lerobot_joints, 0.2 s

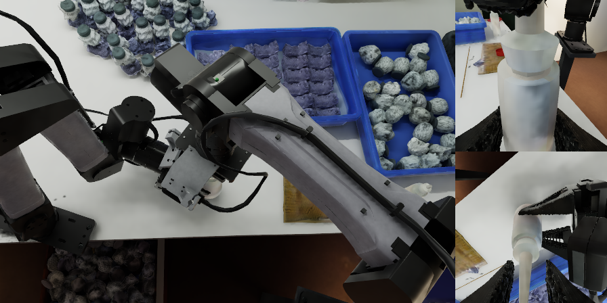R joints 62 115 110 -85 0 -103, 174 27 156, -1 0 -100, 27 96 0, 31. L joints -32 105 15 64 58 21, 170 29 63, -6 -97 -22, -100 6 2, 45. Camera -3 -3 700, 36 2 -93, 30 -95 9
{"right_j1.pos": 62.3, "right_j2.pos": 114.8, "right_j3.pos": 110.0, "right_j4.pos": -85.1, "right_j5.pos": -0.4, "right_j6.pos": -102.8, "right_grip.pos": 33, "left_j1.pos": -32.3, "left_j2.pos": 105.0, "left_j3.pos": 15.1, "left_j4.pos": 64.1, "left_j5.pos": 58.0, "left_j6.pos": 21.5, "left_grip.pos": 48}

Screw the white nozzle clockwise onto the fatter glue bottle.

{"right_j1.pos": 62.3, "right_j2.pos": 115.2, "right_j3.pos": 110.7, "right_j4.pos": -86.2, "right_j5.pos": -0.1, "right_j6.pos": -102.5, "right_grip.pos": 33, "left_j1.pos": -32.3, "left_j2.pos": 105.0, "left_j3.pos": 15.1, "left_j4.pos": 64.1, "left_j5.pos": 58.0, "left_j6.pos": 21.5, "left_grip.pos": 0}
